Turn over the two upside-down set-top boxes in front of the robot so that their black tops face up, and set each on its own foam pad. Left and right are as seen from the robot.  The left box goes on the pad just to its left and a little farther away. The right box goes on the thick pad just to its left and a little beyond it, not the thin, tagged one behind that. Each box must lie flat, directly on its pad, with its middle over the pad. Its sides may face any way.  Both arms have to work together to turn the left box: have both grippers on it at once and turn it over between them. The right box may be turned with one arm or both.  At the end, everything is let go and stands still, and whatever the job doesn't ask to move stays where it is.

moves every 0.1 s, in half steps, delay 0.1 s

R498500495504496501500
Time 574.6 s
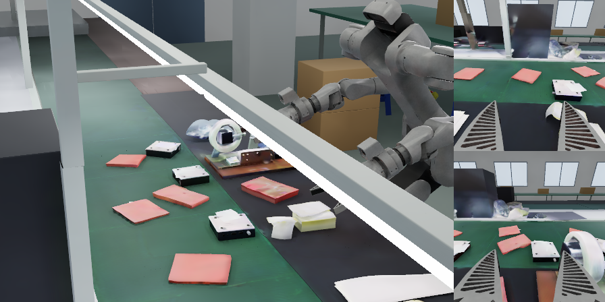C518 R517656770411534470468501595119e677610806 L566665649414540468465499594119e716606705

R498500489509492503500
R494502476520482509500
R491502465529474513500
R486502450540466519500
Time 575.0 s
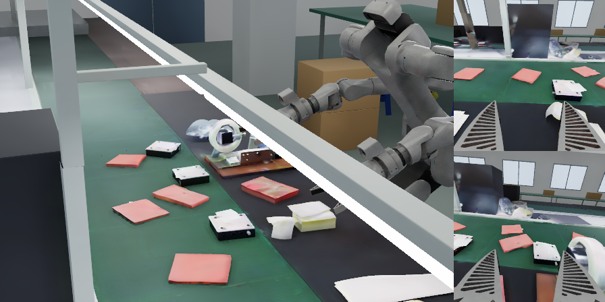C518 R516656767412534466460490591119e674612811 L566665649414540468465499594119e716606705

R485504441549458524500
R482504427558450534500
R479506418564444540500
R476504408566438547500
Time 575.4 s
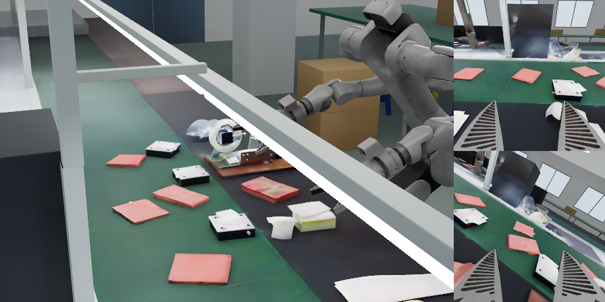C518 R513658755419533452442450564119e662620828 L566665649414540468465499594119e716606705

R474502406566436552500
R476504408565438555500
R474506412564440557500
R477508415562442558500
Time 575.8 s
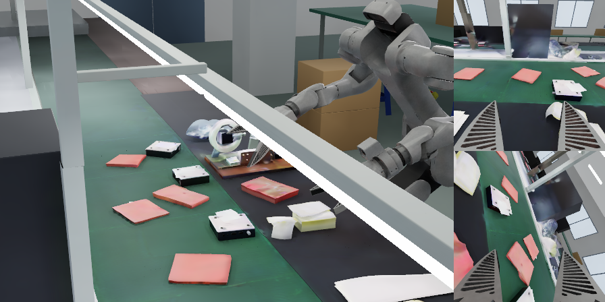C518 R509660738431533435453412506119e635626847 L566665649414540468465499594119e716606705

R479510416558442557500
R480512420556442556500
R478510426556442558500
R476510430555440560500
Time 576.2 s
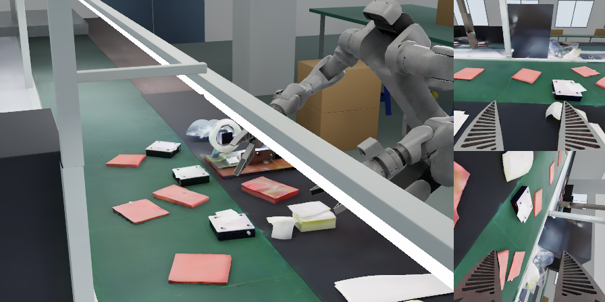C518 R505663722446537424499410457119e604624854 L566665649414540468465499594119e716606705

R472508435553440559500
R464498440550438561500e373508452
R457488442548436562500e382532428
R462488440544432554500
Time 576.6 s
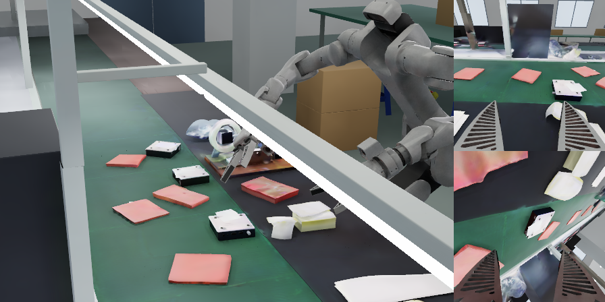C518 R504670710465550421554442440119e576621849 L566665649414540468465499594119e716606705

R465486438541430551500
R465484443539426546500
R473484446535426538500
R475482453527434531500
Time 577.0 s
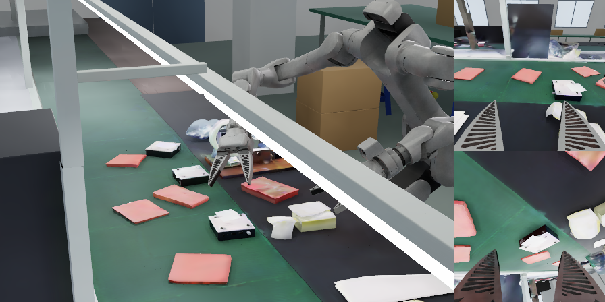C518 R501675700488567426593481468119e553623830 L566665649414540468465499594119e716606705

R480482456523438525500
R483494460519446518500
R485496454512452513500
R491508454507462509500
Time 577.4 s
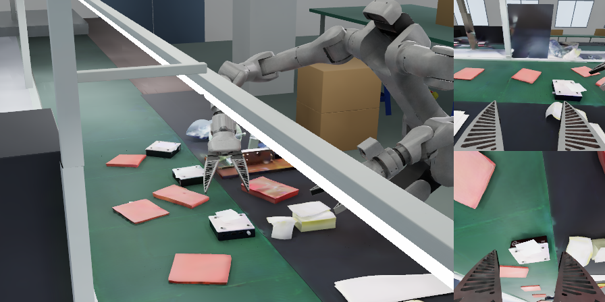C518 R499678694508578438600497509119e537615813 L566665649414540468465499594119e716606705

R497518454506470506500
R502522465503482503500
R504518472501492503500
R505516485e491484488
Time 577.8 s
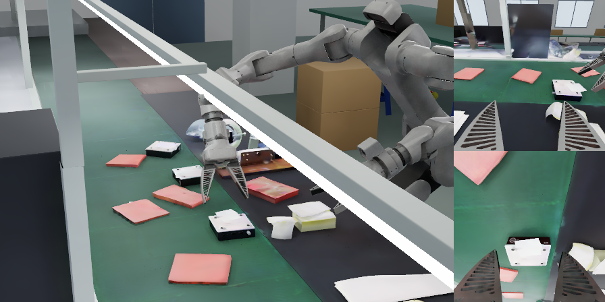C518 R499682686516581444597500526119e532612803 L566665649414540468465499594119e716606705

R503512491e491480497
R489494494
R494496498
hold
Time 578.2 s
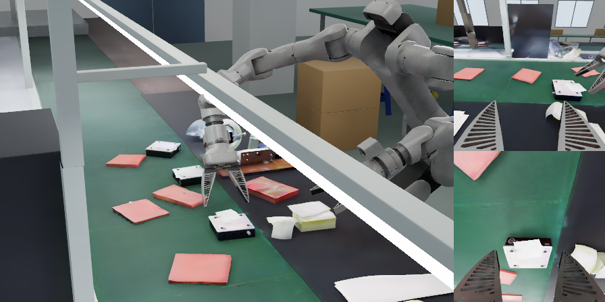C518 R499684685516582444596500527119e531610801 L566665649414540468465499594119e716606705

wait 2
R501508496501498498500
R498512493
R502520488
R504526484
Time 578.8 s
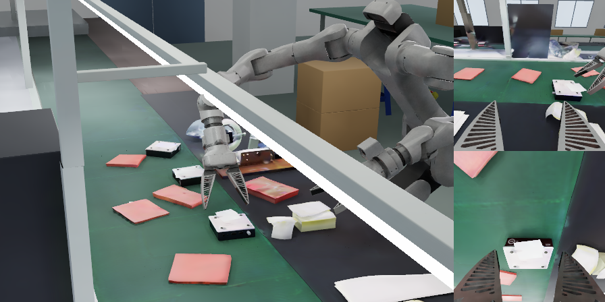C518 R499686684517581444596499527119e531610800 L566665649414540468465499594119e716606704

R505530485e498500489 Le505498487
R505530485e498498489 Le505498485
R498510487
R502506490
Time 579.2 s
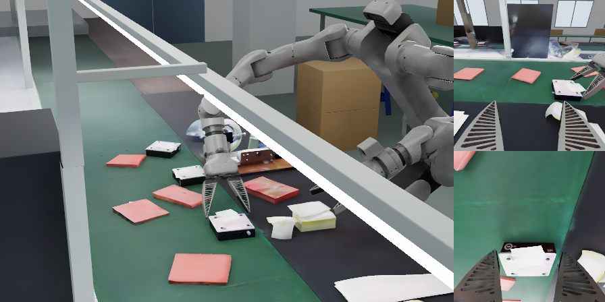C518 R500691681517582445596499528119e531611797 L565665649414540468465499594119e717606703

R502506494
R501504498
R502504501500498500460
R502504501500498500460
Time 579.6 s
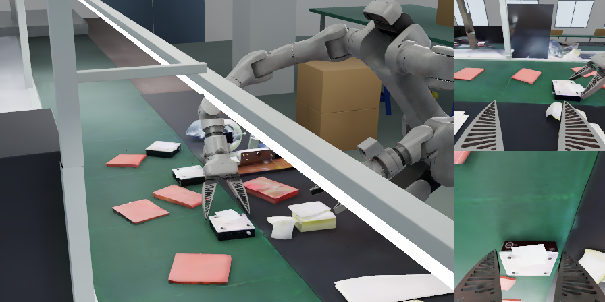C518 R500691680517581444596500528116e531611796 L566665649414540468465499594119e717606703

R501504503500500500460
R501504503500500500460
R501504503500500500460
R501494503 L494496500504500506500
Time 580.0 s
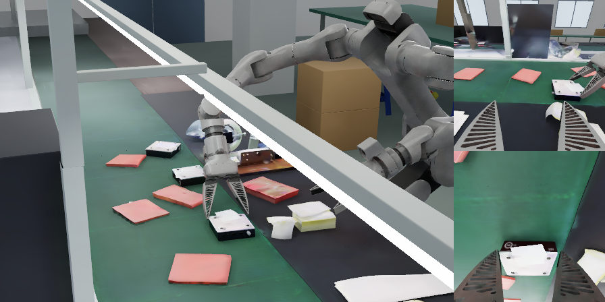C518 R500691680517581444596500528112e531611797 L566665649414540468465499594119e717606703

R501486503 L487492500509502512500
R498464499 L471480502518504526500
R497444497498502499490 L459470502528506535500
R490428488494514498490e488468517 L442460501541508545500e471564479
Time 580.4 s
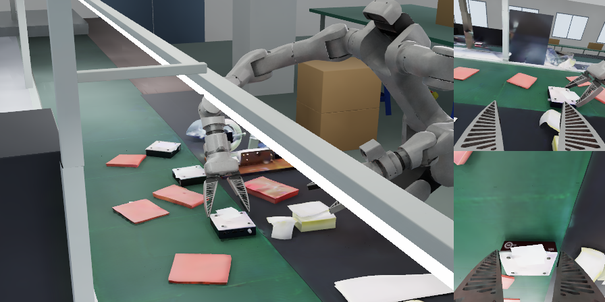C518 R501688680517582445596499528112e530610797 L562663650409532473467485593119e715609703

R485424484491524497490e492476523 L427450501554510551500e459584466
R470414478486534497490 L416446502561514550500
R465408473481544493490 L414444503567516545500
R465410473477548487490 L411444506571518540500
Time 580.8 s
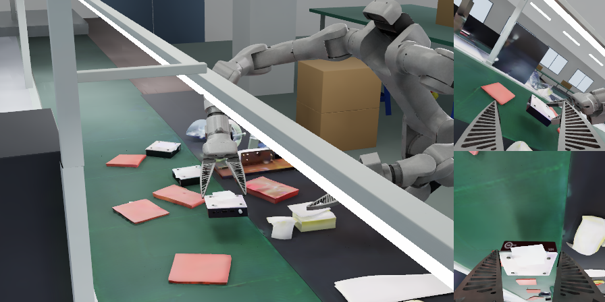C518 R496670675507575435600498509112e529606801 L548653650401507488486439578119e707624697

R466408471476548485490 L409444505572518537500
R464408470474548482490 L406442507573518535500
R467408469473544480490 L406442507574518531500
R472408466475542476490 L404440508576520530500
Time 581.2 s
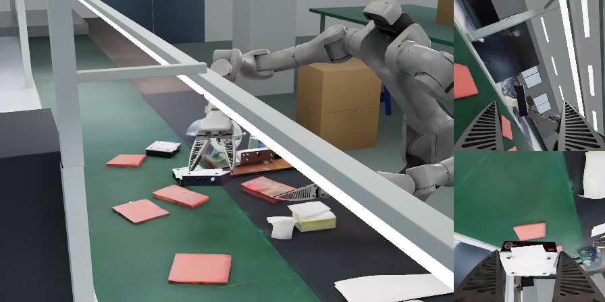C518 R487648668488561422596486474112e532612801 L530642650401484497513407535119e690642690

R472404465475542474490 L403440510576522532500
R476402461475542474490 L401440509575522533500
R476400460476542472490 L402440507577522534500
R486404461478540473490 L404440506567520533500
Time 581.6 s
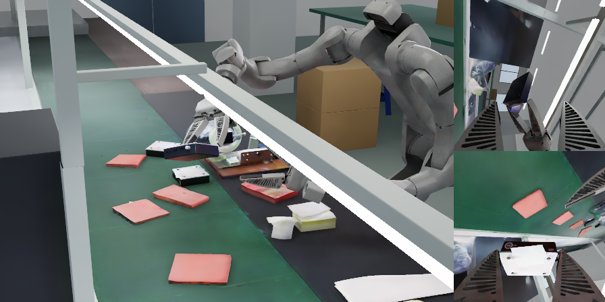C518 R481629661473551418579463451112e534616794 L512631651407464496535410476119e669653687

R492406463480540474490 L407440505557518531500e391522471
R500424470485534476490e510508438 L418442504542516526500e405512464
R505436474488528479490e506500443 L427452495529510519500
R509458480492518487490 L448460496518506515500
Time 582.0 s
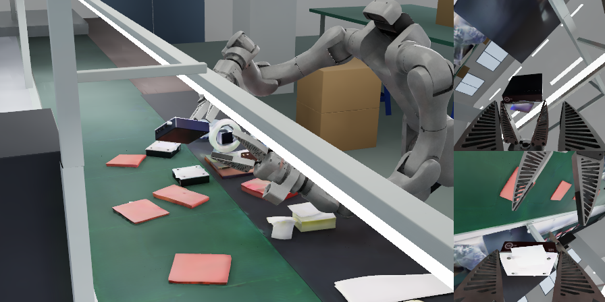C518 R479614655460549422555445437112e535618784 L495621652414450490545434441119e649657683

R507468486494510494490 L464468500509504510500
R507484492 L480476501504502506500e483498477
R506490496e489484513 L490482503e495498477
R503494499e488484517 L497494497
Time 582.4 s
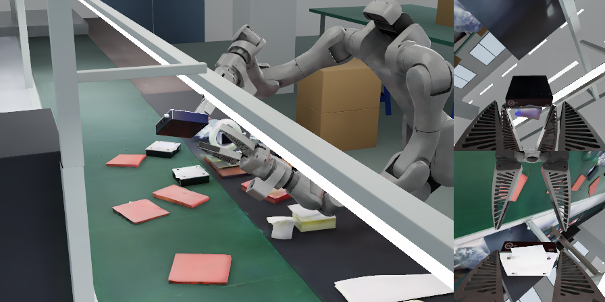C518 R480610653457549424547440435112e535618779 L488616652416446489547441435119e640657680

R494488504 L500494500
R500492500 L499494502
R501494498 L499494502
R500496500 L499494502
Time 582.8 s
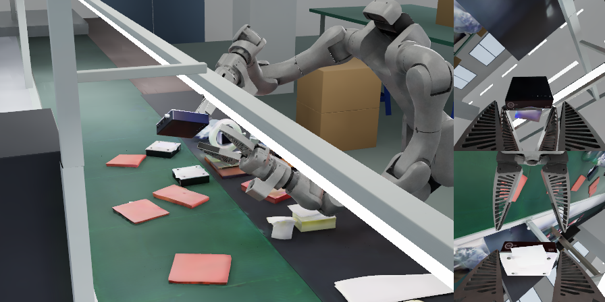C518 R480609653457548424547440435112e534616781 L488616651417446489547440435119e640657679

L500496500
hold
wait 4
L494496500
L486494497
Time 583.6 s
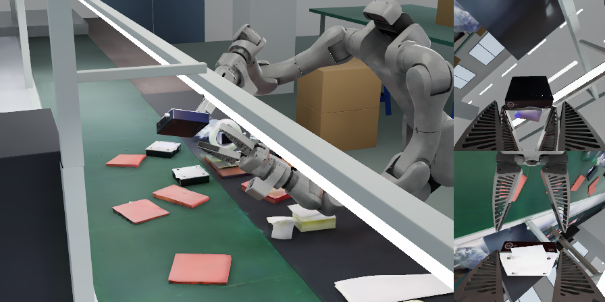C518 R480609653457548424548440436112e534616781 L488615651417446489548441435119e640657679

L474488495
Re490486516 L466482494
Re487482519 L465482496
R494496504 L471484498e477496481
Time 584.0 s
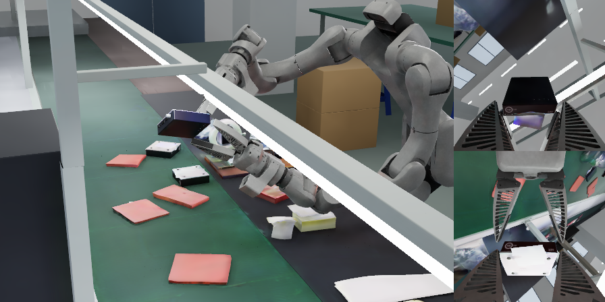C518 R480609653457548423548440436112e533615782 L483612650417445489548441435119e636657677

L479490499e487496483
R503504499 L490494492
R503504499 L496498494500500500460
Re491486512 L499500497500500500460
